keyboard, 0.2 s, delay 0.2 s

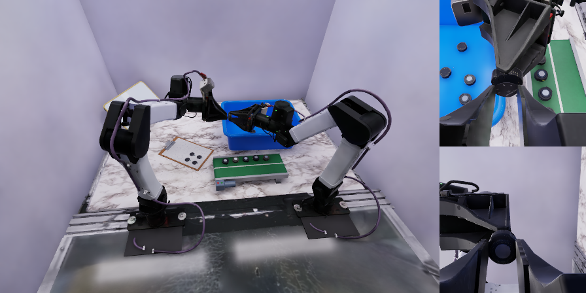R 57 479 694, -87 -5 50, -8 100 -3, 27. L 18 465 687, 99 10 7, 7 0 -100, 22. Camera 710, 0 68 73, 100 0 0

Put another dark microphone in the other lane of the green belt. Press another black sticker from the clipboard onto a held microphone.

R> x12 L> d4 x10
